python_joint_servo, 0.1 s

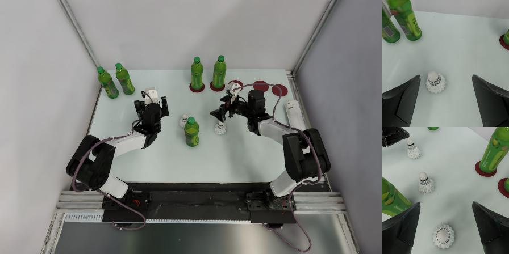R joints 15 91 47 29 -42 -10, 389 -91 167, 53 83 -21, 84 -54 0, 86. L joints -27 87 38 32 -38 -9, 406 210 150, 95 20 -23, 20 -98 -2, 85. Camera -178 4 939, 51 3 -86, 1 -100 -2
right.servo_j([0.253, 1.597, 0.813, 0.507, -0.730, -0.181])
right.gripper.move(0.086)
left.servo_j([-0.468, 1.516, 0.670, 0.552, -0.663, -0.158])
left.gripper.move(0.085)

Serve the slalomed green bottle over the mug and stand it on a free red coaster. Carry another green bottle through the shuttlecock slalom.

right.servo_j([0.266, 1.511, 0.715, 0.456, -0.892, -0.267])
left.servo_j([-0.418, 1.714, 0.897, 0.480, -0.864, -0.256])
